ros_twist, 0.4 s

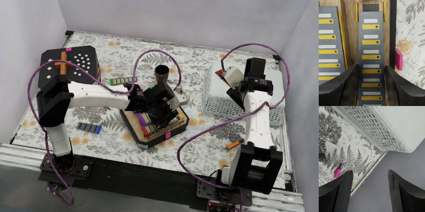R 295 -357 200, 56 -10 -82, 62 -61 50, 43. L 212 -45 97, 35 -44 -83, -79 -61 -1, 31. Camera -328 -114 988, 56 9 -82, 17 -98 1

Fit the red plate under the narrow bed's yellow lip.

right_twist: {linear: {x: 0.000, y: 0.000, z: 0.000}, angular: {x: 0.00, y: 0.00, z: 0.00}}
right_gripper: {position: 0.044}
left_twist: {linear: {x: 0.002, y: -0.002, z: -0.002}, angular: {x: 0.06, y: 0.04, z: 0.00}}
left_gripper: {position: 0.000}
